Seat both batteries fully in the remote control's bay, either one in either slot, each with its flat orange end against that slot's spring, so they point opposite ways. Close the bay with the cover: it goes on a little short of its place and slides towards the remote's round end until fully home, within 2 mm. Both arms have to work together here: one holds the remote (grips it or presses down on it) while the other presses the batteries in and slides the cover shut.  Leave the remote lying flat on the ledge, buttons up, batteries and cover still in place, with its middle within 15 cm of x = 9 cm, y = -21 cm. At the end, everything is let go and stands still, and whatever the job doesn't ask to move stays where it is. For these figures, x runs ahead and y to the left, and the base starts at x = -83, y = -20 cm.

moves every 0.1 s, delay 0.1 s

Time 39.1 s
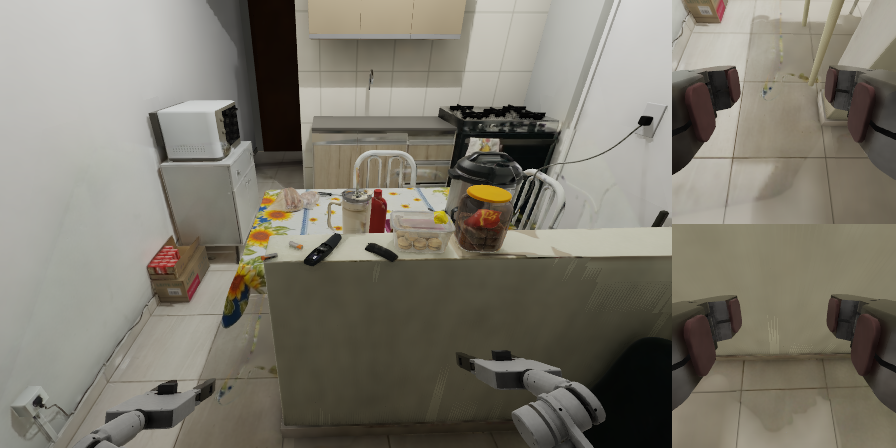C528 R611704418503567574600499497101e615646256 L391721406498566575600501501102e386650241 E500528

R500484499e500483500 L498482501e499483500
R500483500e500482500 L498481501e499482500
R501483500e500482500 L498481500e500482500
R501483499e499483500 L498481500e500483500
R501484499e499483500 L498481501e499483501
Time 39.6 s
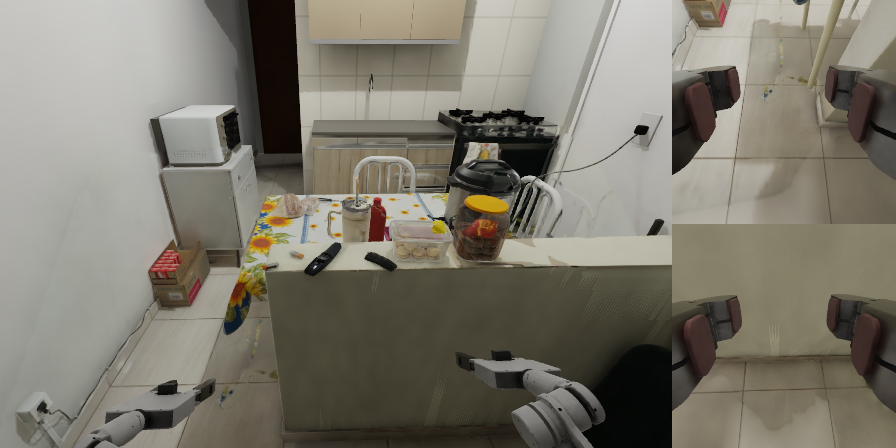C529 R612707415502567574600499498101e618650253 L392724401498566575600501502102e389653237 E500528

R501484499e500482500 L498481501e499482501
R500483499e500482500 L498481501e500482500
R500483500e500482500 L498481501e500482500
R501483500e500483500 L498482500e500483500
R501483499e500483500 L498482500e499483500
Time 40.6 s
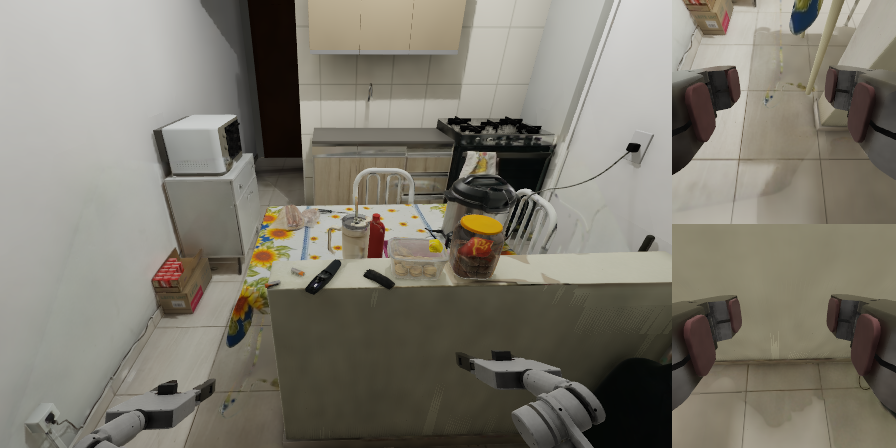C528 R611706418502567574600499498101e617649256 L391722404498567575600501502102e388652240 E500528

Re500497499 L498498500e499497500
Re499497499 L498499501e500497500
Re499497499 L498498501e500497501
Re499497499 L498498501e500497500
L499498501
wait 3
R495484495497501501500 L501491503498502498500
R490468489494502503500 L502484505496504495500
R486455489493502504500e516488532 L502477509496505494500
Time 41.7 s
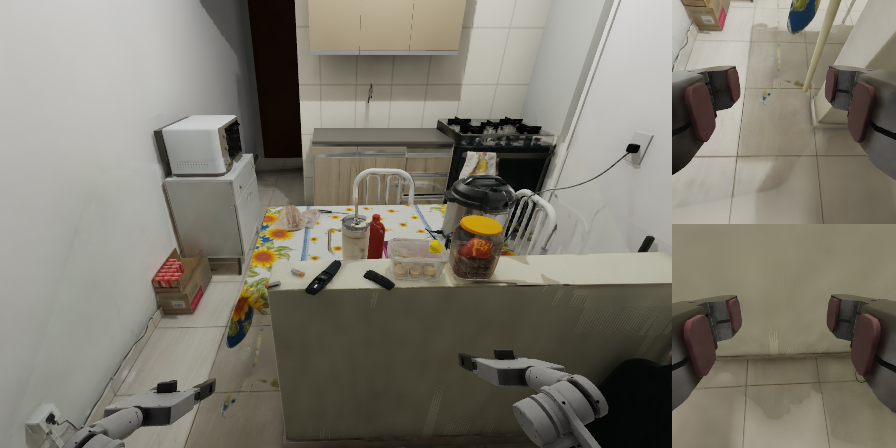C529 R613708413503570571600499496101e619653257 L394727402501569573600498500102e385657241 E500528

R484449488492502504500e520483542 L501473510496506495500
R482437488491502504500 L501468512494507494500
R481434483489504506500 L502465514493508492500
R477430485490504506500e491463566 L501463515494508491500
R475428486490504506500e489454567 L501461515494508491500
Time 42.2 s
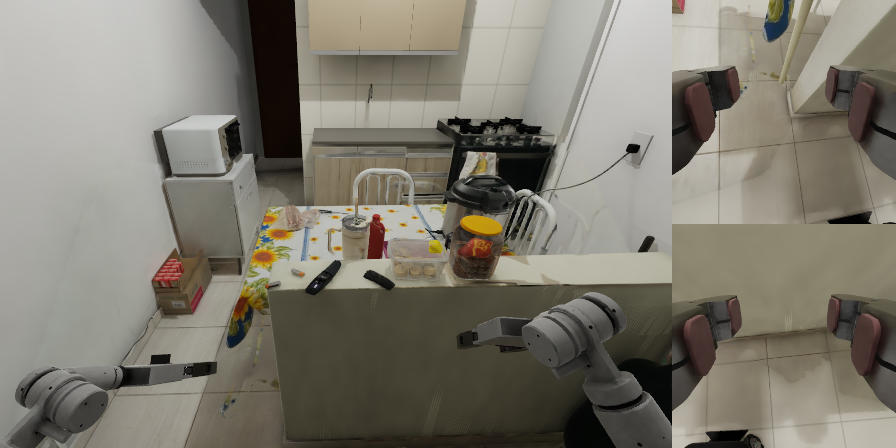C529 R603680403500583555599507490101e619643282 L397712407521575563598482488102e363647258 E500528

R472433490495503503500 L499462515493508492500
R466437495500503501500 L500462516493507492500
R454450497505502499500 L500464513493507493500
R450457501510502497500 L502465510493507493500
R441466505516502494500 L503467505493505496500
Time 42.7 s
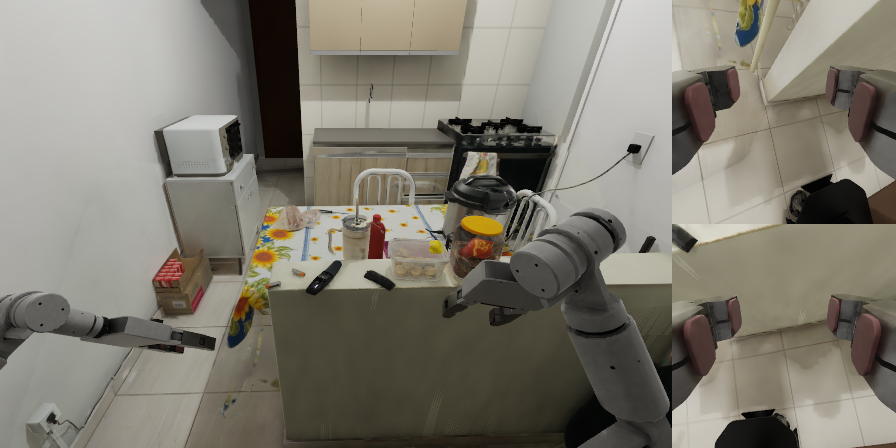C529 R585649398501584554598510483101e606627303 L399695412542578547591464478102e350628281 E500528

R434472510521502492500 L506468501494505499500
R430479511523502490500 L510471493494505501500
R427481512525501489500 L511473489494504503500
R430486508524500490500 L513474484495503506500
R430487505522498490500e482501492 L514476479495503509500
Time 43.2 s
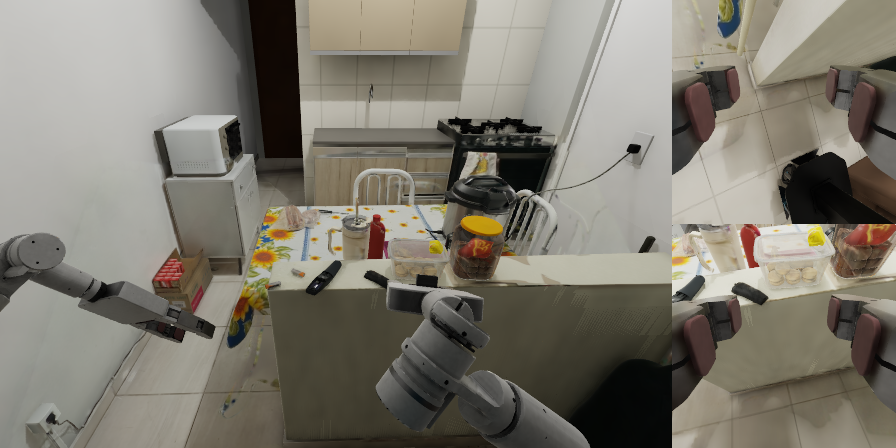C529 R549634404515553583598503480101e590632296 L403680409544584533589463475102e349614296 E500528

R434493496518493492500e492501495 L515477478495504509500
R434496491516489495500 L516477478495503509500
R436502482512485498500 L515476478495503509500
R438507474508480498500 L516477477495504509500
R443512467505476500500 L516477478495503509500
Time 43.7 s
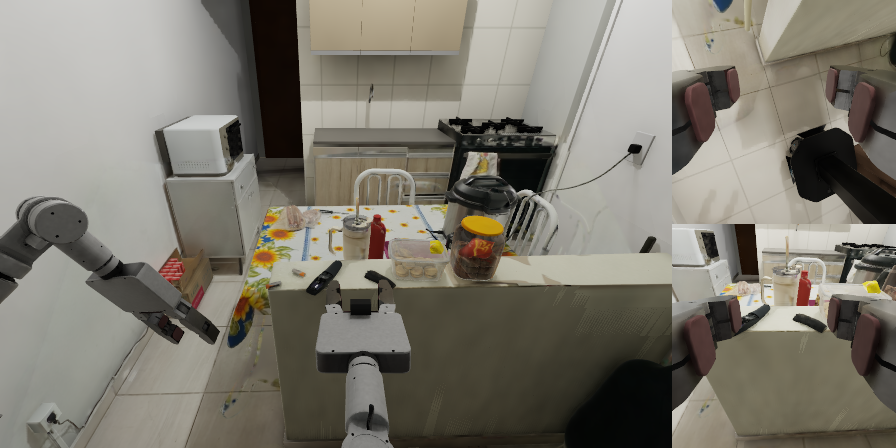C529 R513632400500525597600499500101e589635291 L410668395530593520593475473102e354605305 E500528

R444516462502473502500 L516477477495503509500
R446517460501472502500 L515476477495503509500
R446517459501472501500 L515477477495503509500
R449518462500473501500e548500493 L515478478495503509500
R449518463500473502500e543497493 L516478478495503509500
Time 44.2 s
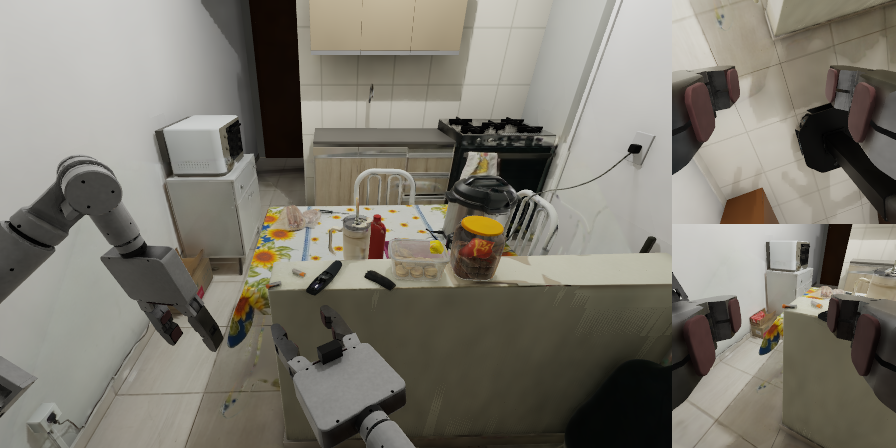C529 R480639378450520584586501550101e613639288 L418657382514599509595489471102e365594316 E500528

R456515468500476502500 L515480481496503507500
R461514471500479501500 L513482482496503506500
R465511476501482501500 L511485485497502506500e530493510
R468509478501484501500e505498501 L510486487497502505500e530496508
R484506489500491500500e501501498 L508493493498501502500
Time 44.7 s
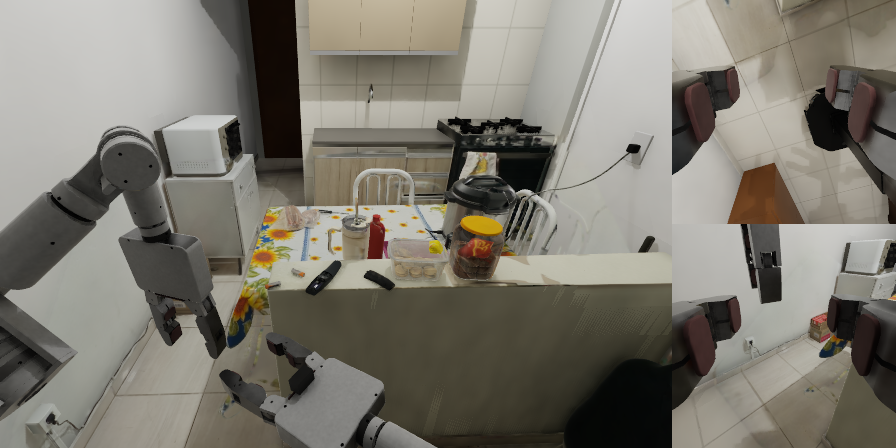C529 R456646360419517556558504581101e627635289 L424647372501600501594499467102e378586323 E500528

R498501499 L503498499
hold
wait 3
B504498498
B509496496
B513494495
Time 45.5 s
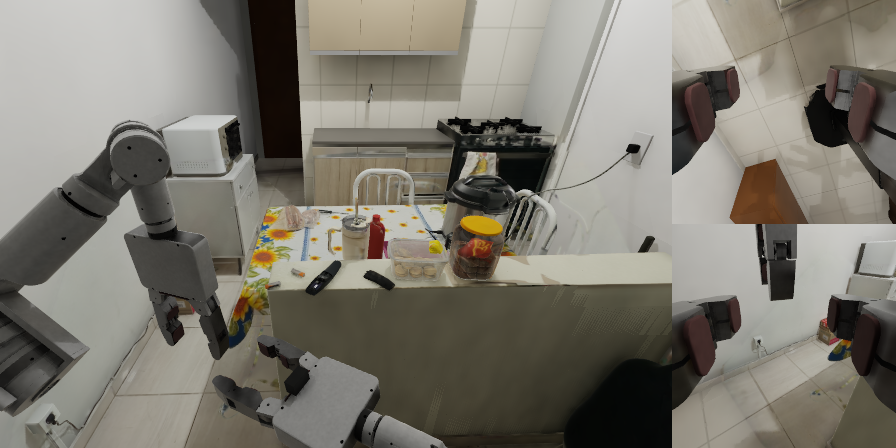C529 R454647359417517553554503584101e628635290 L426646371500600500594499466102e382586325 E500528

B516493496
B517492494
B518492494
B518492494
B518491494
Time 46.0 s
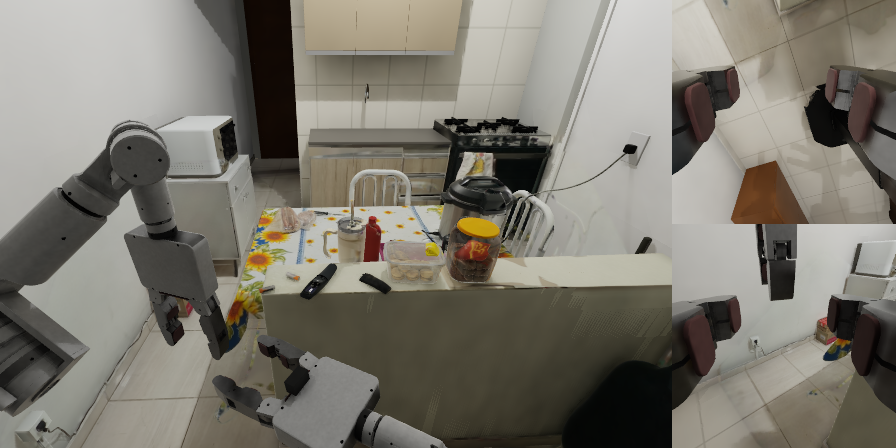C529 R453643361417517554555503583101e625632289 L425643373500600500594500465102e380582327 E500528

B518491493
B518491493
B518491493
B517492493
B517492494
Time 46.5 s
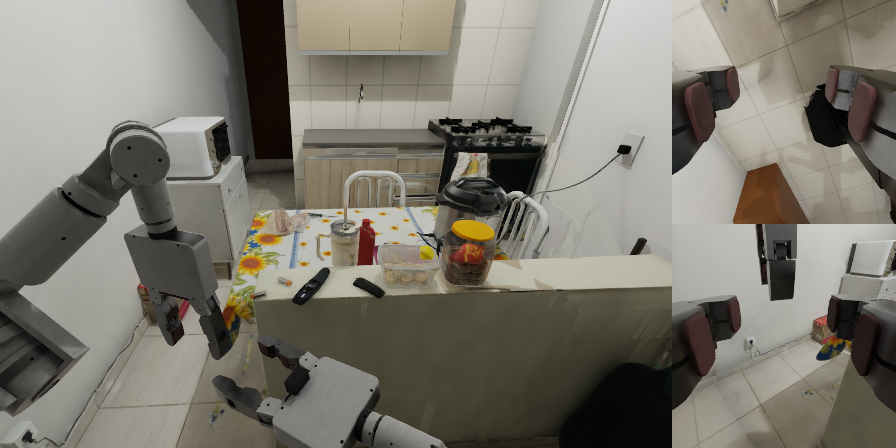C529 R453644358417517553554503584101e626633289 L424644370500600500594500467102e380583323 E500528

B517492494
B518492494
B518491493
B518491493
B518491493
